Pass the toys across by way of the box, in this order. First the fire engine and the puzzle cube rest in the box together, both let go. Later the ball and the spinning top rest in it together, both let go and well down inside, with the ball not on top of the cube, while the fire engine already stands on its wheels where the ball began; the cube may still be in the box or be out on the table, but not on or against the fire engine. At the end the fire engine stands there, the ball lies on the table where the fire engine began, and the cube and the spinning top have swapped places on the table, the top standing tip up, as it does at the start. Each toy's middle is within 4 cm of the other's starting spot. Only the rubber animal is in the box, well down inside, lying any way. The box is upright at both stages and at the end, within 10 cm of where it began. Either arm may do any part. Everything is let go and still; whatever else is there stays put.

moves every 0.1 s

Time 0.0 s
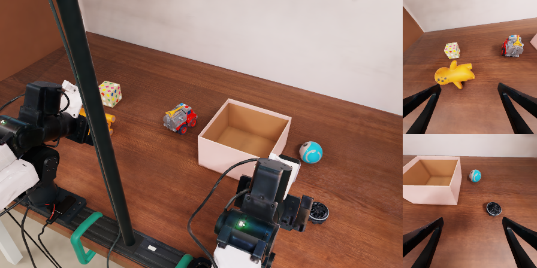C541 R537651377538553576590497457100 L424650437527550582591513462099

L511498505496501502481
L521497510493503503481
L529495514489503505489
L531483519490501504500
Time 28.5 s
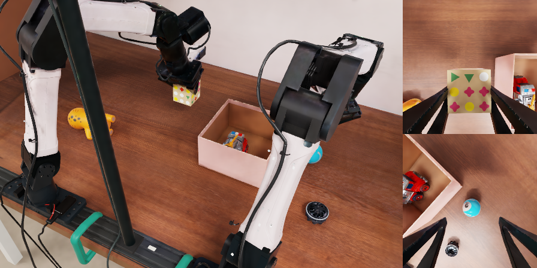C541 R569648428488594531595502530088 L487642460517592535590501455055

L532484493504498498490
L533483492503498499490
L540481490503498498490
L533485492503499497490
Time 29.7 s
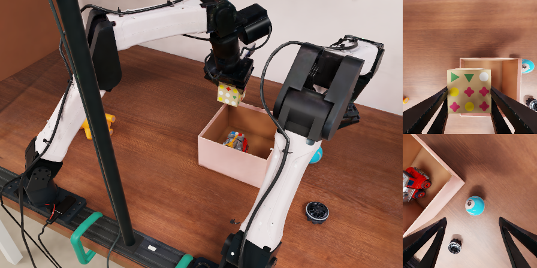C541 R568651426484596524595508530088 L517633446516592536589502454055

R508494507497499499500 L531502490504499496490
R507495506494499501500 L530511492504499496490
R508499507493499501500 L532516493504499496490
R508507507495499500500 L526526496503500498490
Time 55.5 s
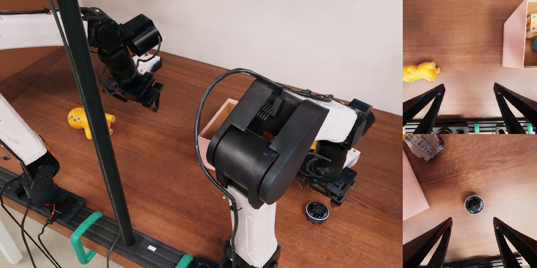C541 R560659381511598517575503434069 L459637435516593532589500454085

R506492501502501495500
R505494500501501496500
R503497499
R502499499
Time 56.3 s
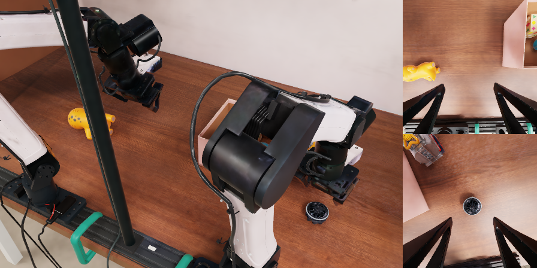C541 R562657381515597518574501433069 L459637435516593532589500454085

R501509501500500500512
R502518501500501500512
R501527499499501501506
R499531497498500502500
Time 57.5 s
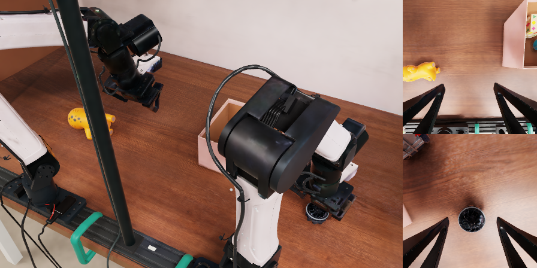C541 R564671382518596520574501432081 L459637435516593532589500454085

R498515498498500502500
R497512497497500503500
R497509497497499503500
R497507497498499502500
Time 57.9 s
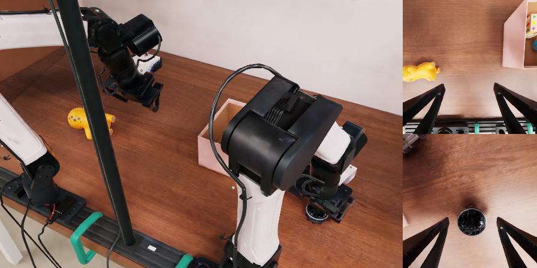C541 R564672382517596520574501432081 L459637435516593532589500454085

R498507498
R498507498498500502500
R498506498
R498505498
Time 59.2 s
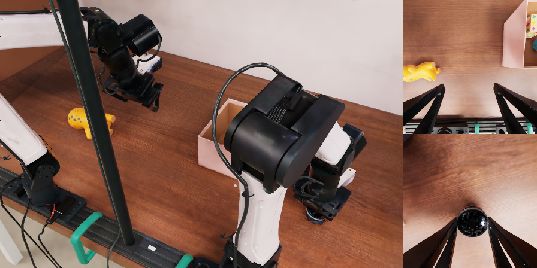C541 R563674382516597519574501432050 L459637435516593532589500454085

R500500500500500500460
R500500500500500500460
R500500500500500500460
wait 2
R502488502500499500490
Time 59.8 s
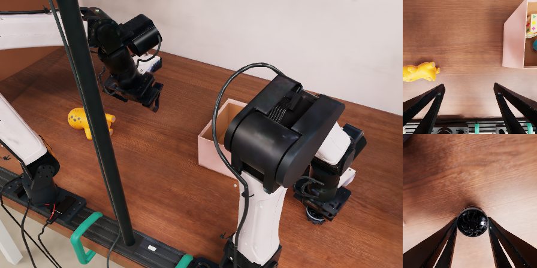C541 R563674381516597518574501432050 L459637435516593532589500454085

R504476505500498500490
R506455509501496499490
R509437516505495496490
R503426526507494494490
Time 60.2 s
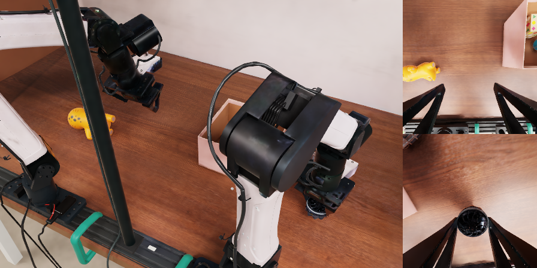C541 R561664380510599513575501434050 L459637435516593532589500454085

R495425533508493493490
R485441537507494494490
R480455537506496495490
R477464534505498497490
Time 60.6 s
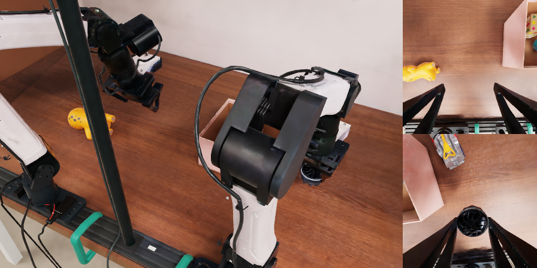C541 R555648390511598516580501441050 L459637435516593532589500454085

R485473525504500497490
R485479527504501497490
R480485529503501498490
R474486536503499498490
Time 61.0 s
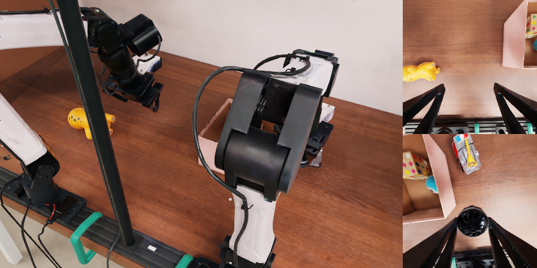C541 R548643398512598518582500443050 L459637435516593532589500454085

R481488527503501499490
R482489528503501499490
R479489531502501498490
R473489538502499498490
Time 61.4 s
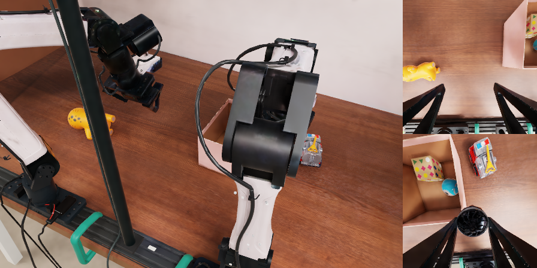C541 R541642406512598518584500445050 L459637435516593532589500454085

R480490528
R481491528503501499490
R479490531503500499490
R472490538503499499490
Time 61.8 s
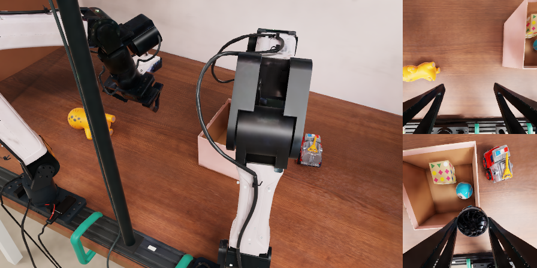C541 R534641415512598518585500447050 L459637435516593532589500454085

R479492528503500499490
R479495527503500499490
R478498530503500499490
R471501536503498499490
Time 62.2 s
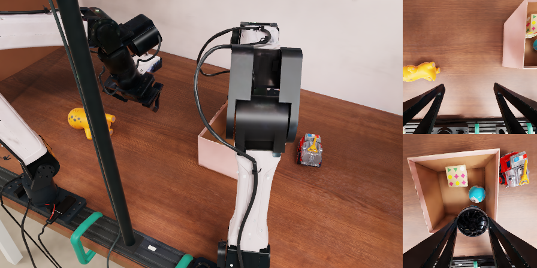C541 R526643424511598518586499449050 L459637435516593532589500454085

R478500527502499499490
R483510521503499499490
R487518520504499499490
R485528519503498499490
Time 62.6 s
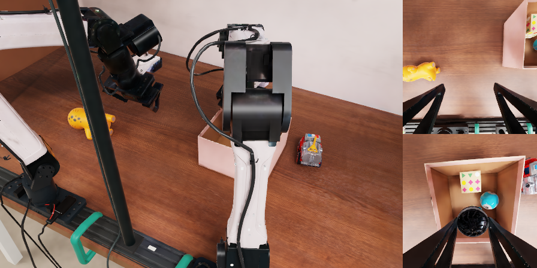C541 R521647431511597522587501451050 L459637435516593532589500454085

R486541508499497499490
R490544501498497499490
R494540498498498499490
R495531499
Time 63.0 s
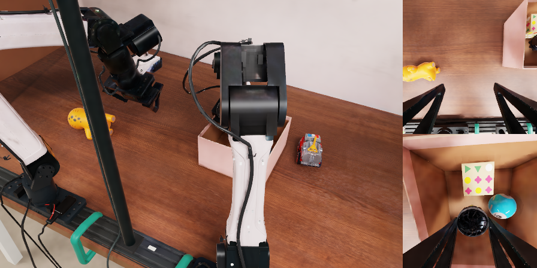C541 R519660433511597521588501452050 L459637435516593532589500454085

R495525500
R495521501
R495519501
R495516500
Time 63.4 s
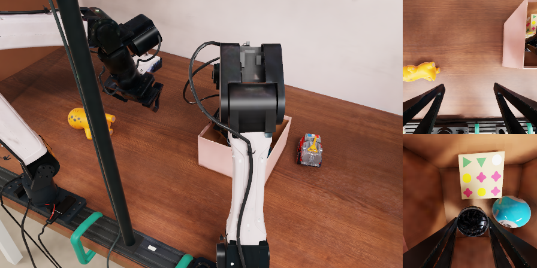C541 R519666433511597521588501452050 L459637435516593532589500454085

R495514500
R495512500
R495512501
R495512500
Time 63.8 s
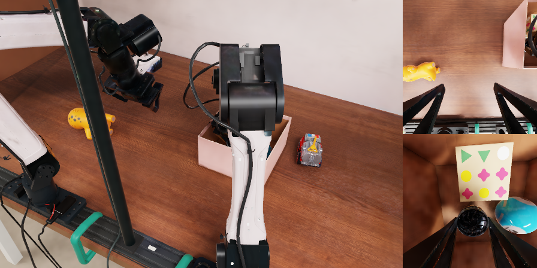C541 R519670433511597521588501452050 L459637435516593532589500454085

R495512500
R495509500
R495506500
R495504500
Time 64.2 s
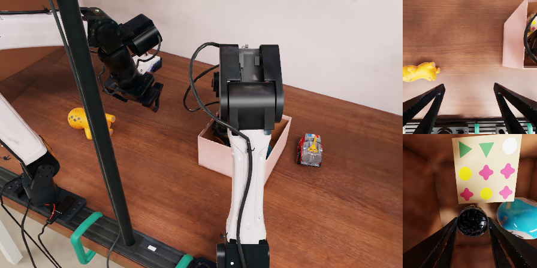C541 R519671433511597520588500452050 L459637435516593532589500454085

R495503500
R495503500
R496502500
R498501500
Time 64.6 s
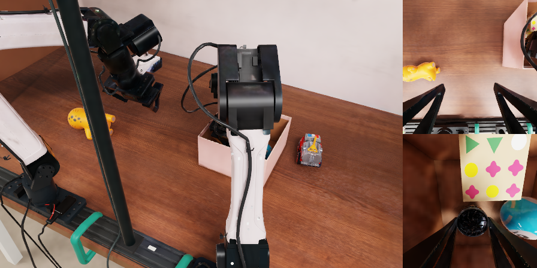C541 R518672433511597521588500453050 L459637435516593532589500454085

hold
hold
hold
R500500500500499500514
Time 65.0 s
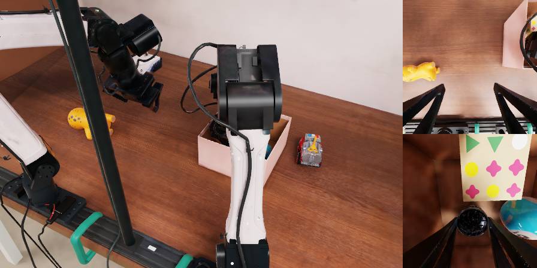C541 R518672433511597521588500453050 L459637435516593532589500454085

R500500500500500500512
R500500500500500500510
hold
hold
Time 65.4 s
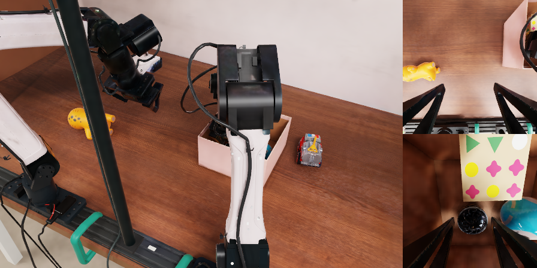C541 R518672433511597521588500453062 L459637435516593532589500454085

hold
R500490503
R500480506
R502463510
R505448518504499500500
R515443528506499500500
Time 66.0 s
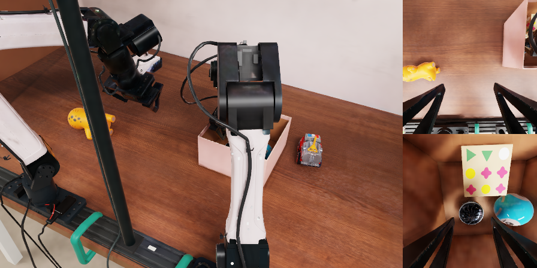C541 R518665433512598516589497454062 L459637435516593532589500454085

R526443535506499500500
R534449539506498500500
R539461536504498501500
R526479523502497501500
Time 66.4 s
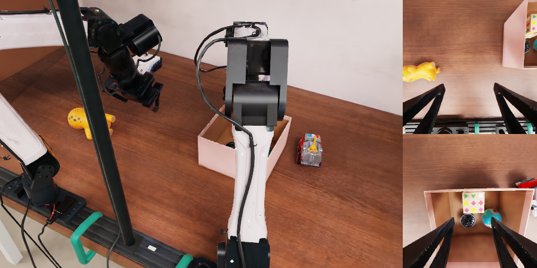C541 R528650444513597520588498453062 L459637435516593532589500454085

R512488513502497502500
R502492505501497502500
R499492504501498502500
R500492504502498502500
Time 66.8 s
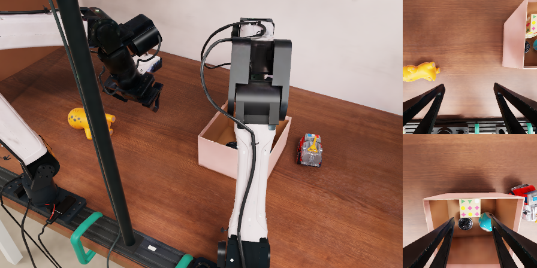C541 R530649445513597520589498454062 L459637435516593532589500454085

R500493504502499502500
R500494504
R500495503
R500498501
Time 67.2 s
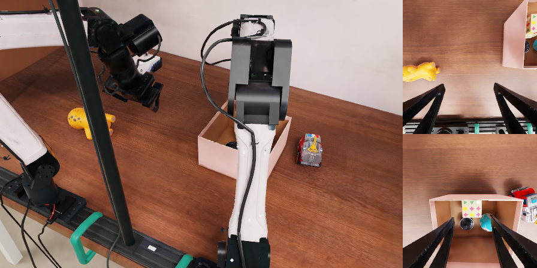C541 R530647447512597522589499455062 L459637435516593532589500454085

hold
hold
hold
R501512497499500500523
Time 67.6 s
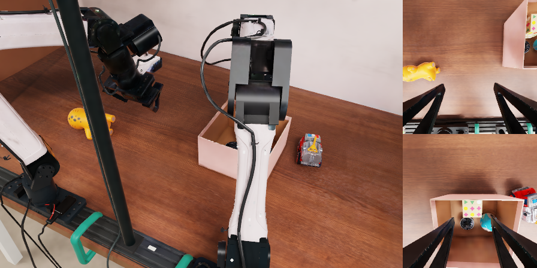C541 R529647447511597522589500455067 L459637435516593532589500454085

R501523495499500500523
R500535494499500500512
R500538491
R500532492
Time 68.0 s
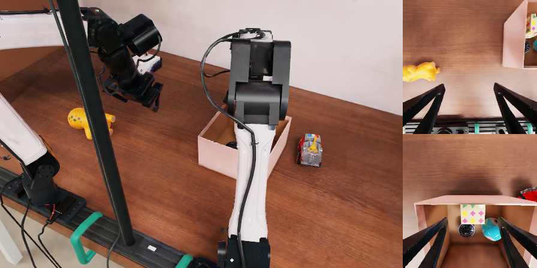C541 R529657447511597523589500455085 L459637435516593532589500454085

R501528494
R501525495
R501524495
R501522494
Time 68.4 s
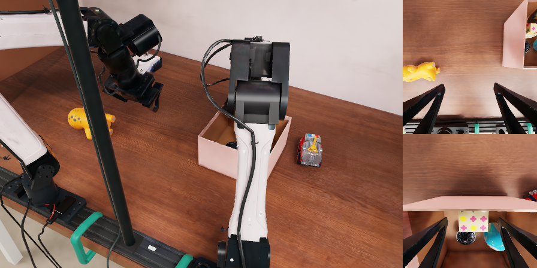C541 R529662447511597523590500455085 L459637435516593532589500454085

R501519495
R501518495
R501517495
R501518494
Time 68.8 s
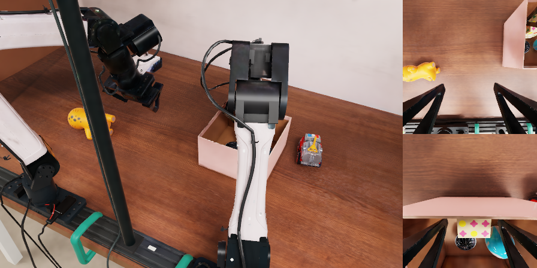C541 R529665447511597523590500455085 L459637435516593532589500454085

R501517494
R501514494
R501511494
R501509495
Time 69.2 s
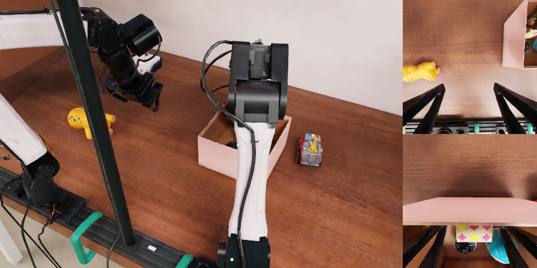C541 R529667447511597523590500455085 L459637435516593532589500454085

R501508495
R501507495
R501504497
R500502499
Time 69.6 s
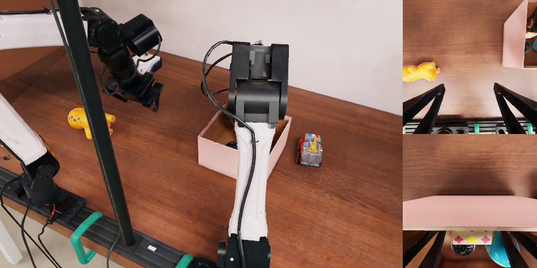C541 R530669445511597521589499455085 L459637435516593532589500454085

hold
hold
R500500500500500500460
R500500500500500500460
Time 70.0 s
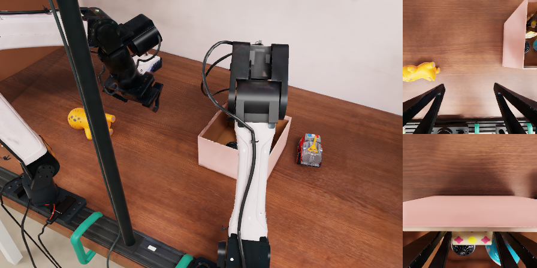C541 R530669446511597521589500455059 L459637435516593532589500454085

R500500500500500500460
R500500500500500500460
R500500500500500500460
R500500500500500500460
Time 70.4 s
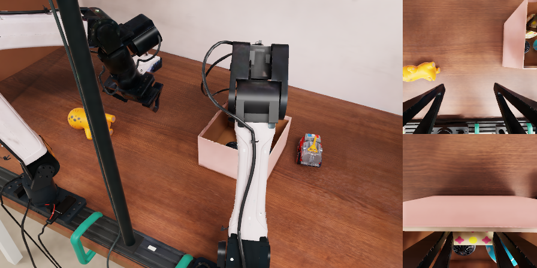C541 R530669446511597521589500455055 L459637435516593532589500454085

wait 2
R499488501
R498476503500502500490
R497461503501503500490
R496449507504504500490
R497446508506505499490
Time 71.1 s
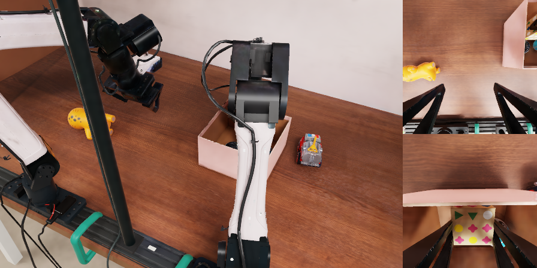C541 R529664442510598514589497454055 L459637435516593532589500454085

R498441504508505499490 L506500499500503500500
R500435499509505499490 L513500499500506499500
R501428497510505498490 L518500499500508499500
R506428491511505498490 L528501498499512498500
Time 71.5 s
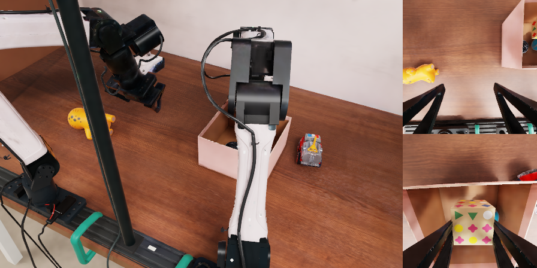C541 R529653439510599512587497451055 L461637435517593532587501451085

R511435484511505498490 L534500497499515497500
R514442477509505498490 L537500496498517497500
R519455468507506498490 L539500494498519497500
R521467462505505498490 L541501494498520496500
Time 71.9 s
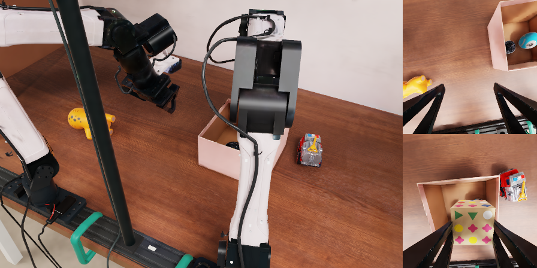C541 R533641432511598517585499447055 L471637435524593529579498439085

R521475459504504498490 L542501493498520496500
R514478473504502498490 L529501494498515498500
R514480474505502498490 L530500493498515498500
R516484471505502498490 L534500494498517497500
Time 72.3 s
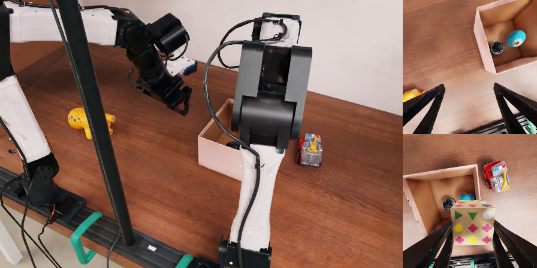C541 R539639421512598515582499443055 L480637435530592524570496429085

R521485463504502498490 L541500494498519496500
R516482475505501498490 L530502493498515497500
R514483476506500498490 L530501493498516497500
R516486472505501498490 L534500493498517496500
